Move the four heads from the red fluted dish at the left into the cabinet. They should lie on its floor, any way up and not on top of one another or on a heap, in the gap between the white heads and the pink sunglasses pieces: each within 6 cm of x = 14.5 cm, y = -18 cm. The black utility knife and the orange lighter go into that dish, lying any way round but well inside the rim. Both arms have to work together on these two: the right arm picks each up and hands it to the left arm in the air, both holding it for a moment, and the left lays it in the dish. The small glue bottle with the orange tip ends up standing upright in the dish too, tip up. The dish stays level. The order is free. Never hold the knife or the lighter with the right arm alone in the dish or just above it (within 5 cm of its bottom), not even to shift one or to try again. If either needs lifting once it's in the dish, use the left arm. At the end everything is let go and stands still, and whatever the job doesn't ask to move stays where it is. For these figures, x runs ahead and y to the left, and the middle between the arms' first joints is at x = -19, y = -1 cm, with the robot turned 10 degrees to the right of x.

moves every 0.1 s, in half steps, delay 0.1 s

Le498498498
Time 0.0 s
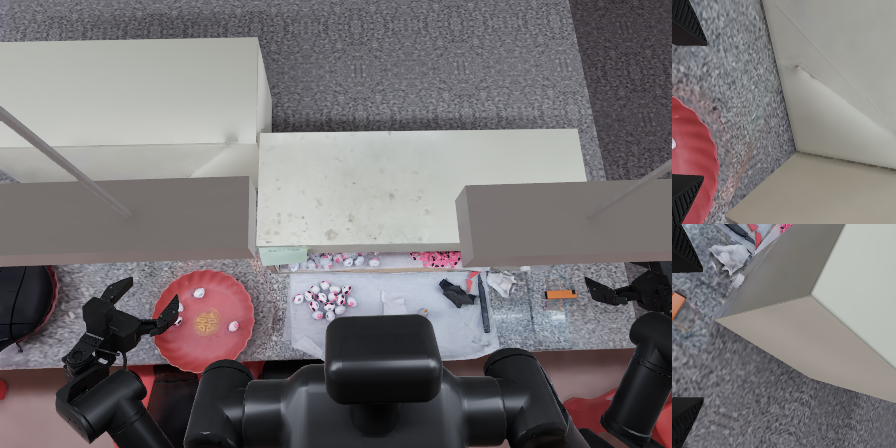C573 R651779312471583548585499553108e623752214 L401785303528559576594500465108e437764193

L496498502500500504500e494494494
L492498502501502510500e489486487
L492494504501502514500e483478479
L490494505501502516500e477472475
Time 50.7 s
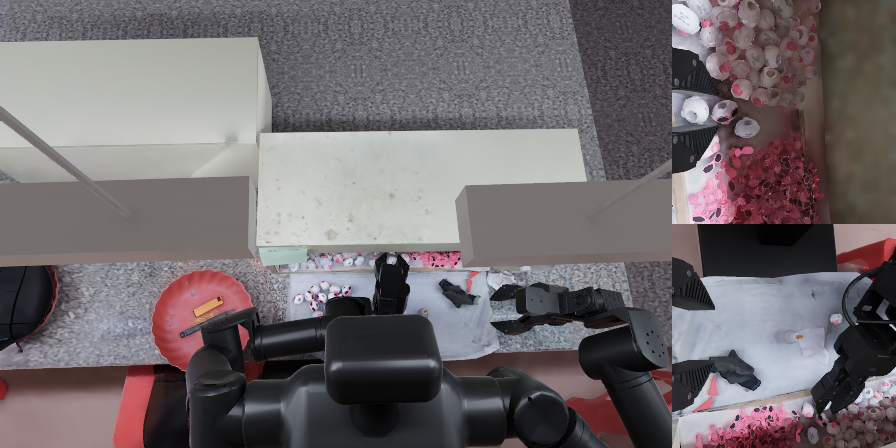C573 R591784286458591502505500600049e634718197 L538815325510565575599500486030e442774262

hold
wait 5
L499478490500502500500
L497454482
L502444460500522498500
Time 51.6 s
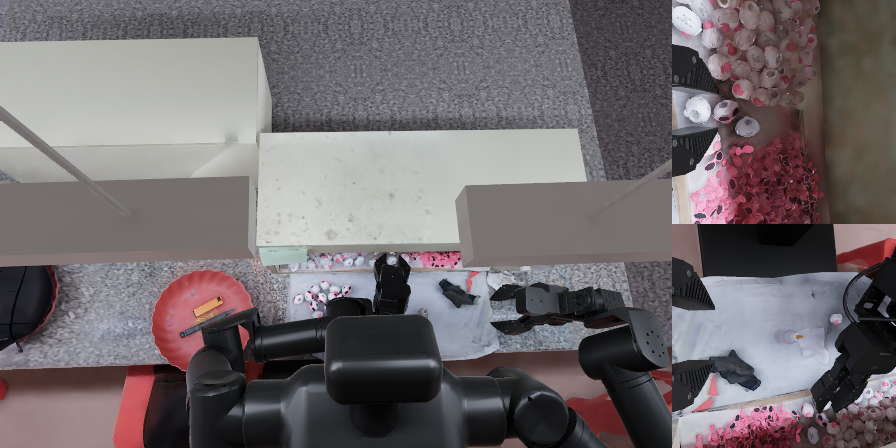C573 R591784286458591502505500600049e634718197 L538812323510566575599500486032e440773262

L507448442502542498500
L504458426502556500509e415468507
L511460414502564498509e413458513
L513466417500564500513
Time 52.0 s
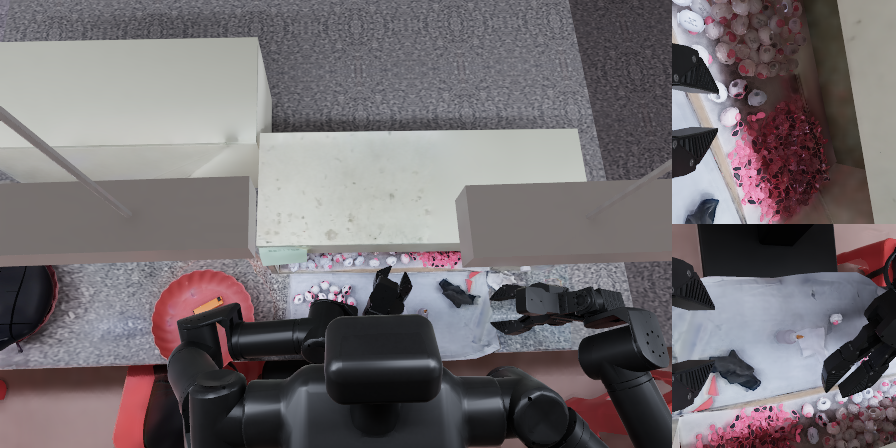C573 R591784286458591502505500600049e634718197 L540803308538565566587499451037e428767265

L519470417500566502509
L530478422498564506506
L536490426496562508500
L537492446498550506500
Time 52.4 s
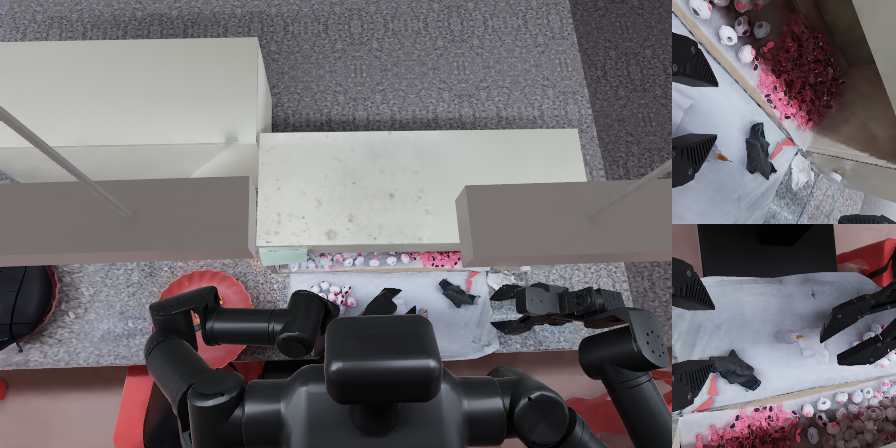C573 R591784286458591502505500600049e634718197 L546800291561569539555498417045e421759273

L526496463500536508500
L515500481500518506500
L504500496502506502500
hold
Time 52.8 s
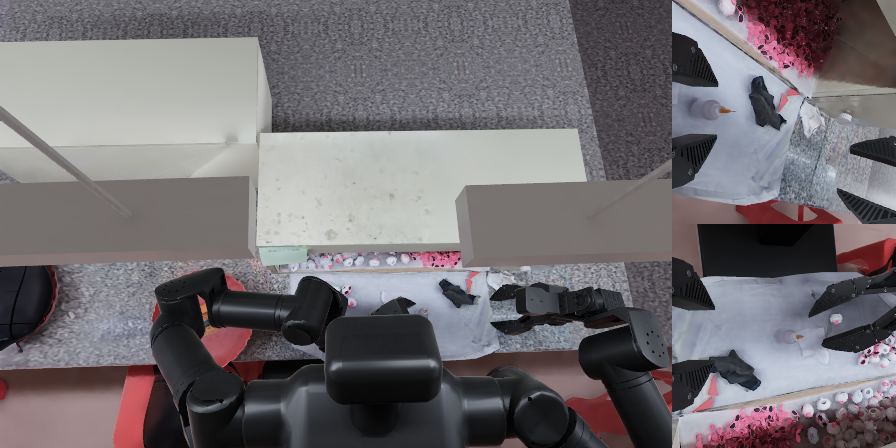C573 R591784286458591502505500600049e634718197 L550799286564571530542500409046e424756279

hold
hold
L510522505
L523540511
L529550512
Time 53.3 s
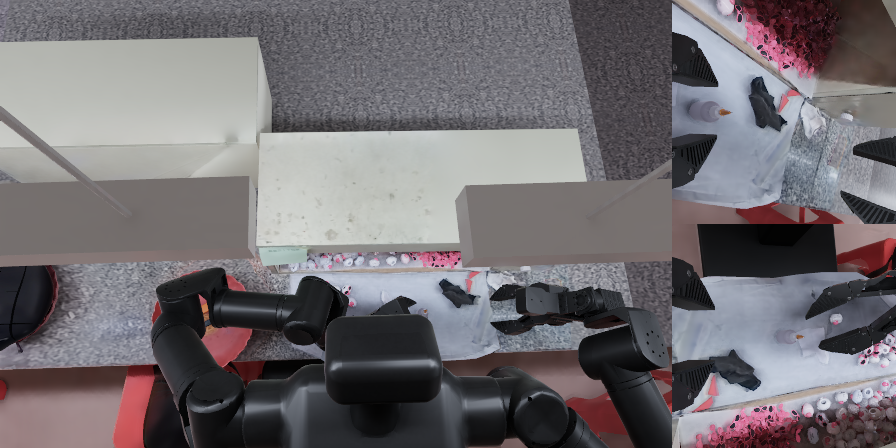C573 R591784286458591502505500600049e634718197 L552803288564570530541501409046e425757279

L530550510
L528548508
L526544507
L514528503498500500470
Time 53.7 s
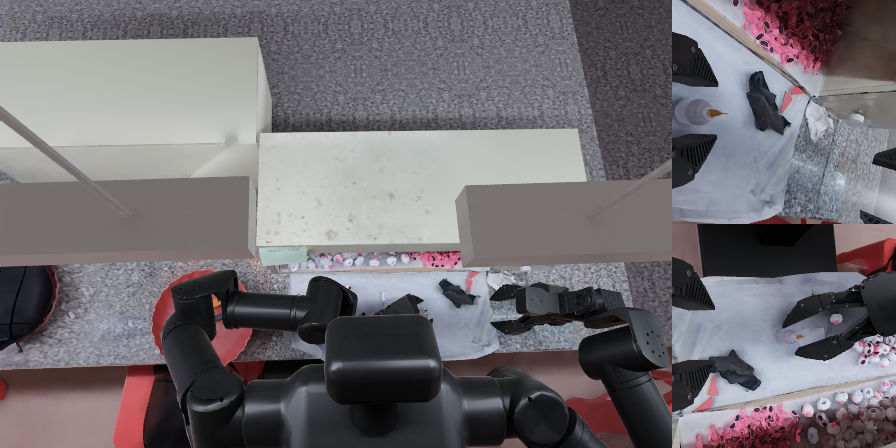C573 R591784286458591502505500600049e634718197 L558812290564571530541501409046e430760279

L504510498498500500470
L500502498498500500476
L500500498500500500491
L500500500500500500491
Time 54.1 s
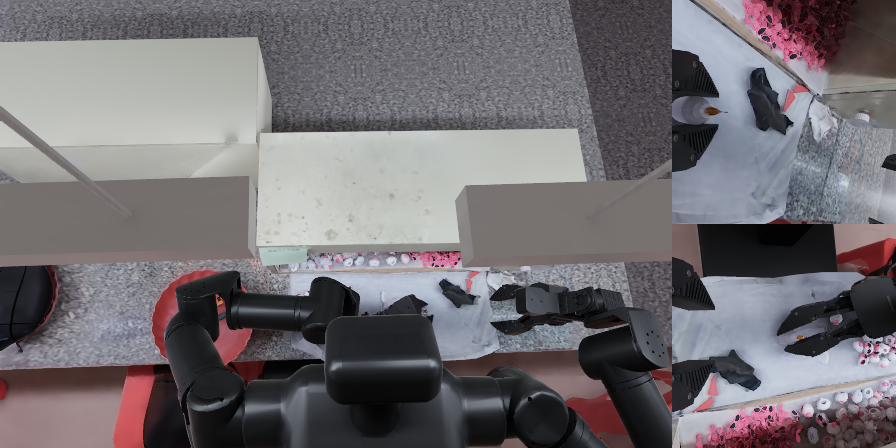C573 R591784286458591502505500600049e634718197 L558813290564571529541500409026e430759279

L500500500500500500491
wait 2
L490472497
L482446497
L442430503
L404434503
L376456503
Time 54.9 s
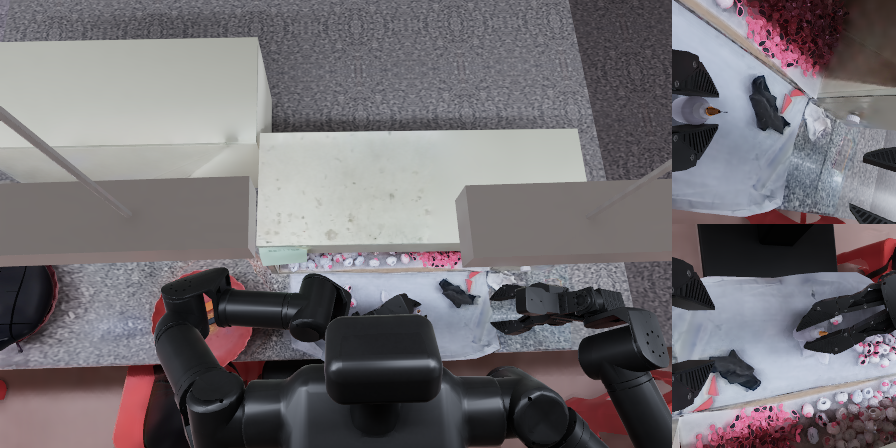C573 R591784286458591502505500600049e634718197 L550804289564571529541499409026e422755278

L372468499502504498490
L366478501e368396425
L366480499
L366480497
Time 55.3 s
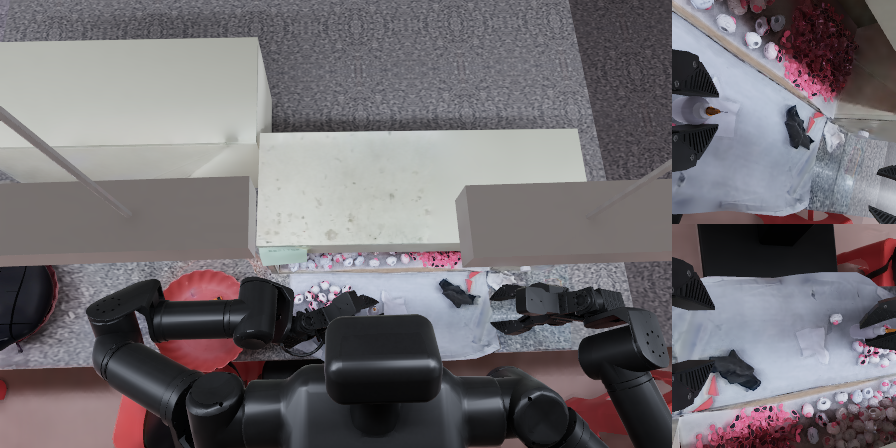C573 R591784286458591502505500600049e634718197 L520798289565570528540500408026e395734262

L366482495500502502490
L366484495
L364488495
L363494486
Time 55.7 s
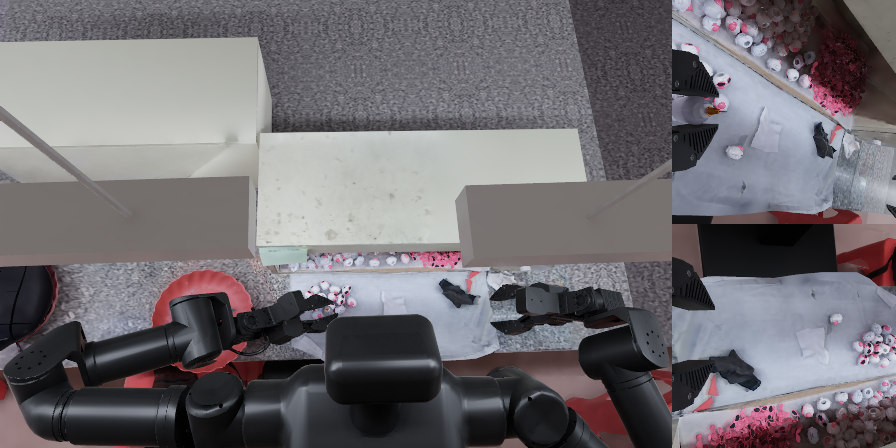C573 R591784286458591502505500600049e634718197 L496795288566570527538500407026e382713240

L361500484
L361506480
L361508478
L359510474
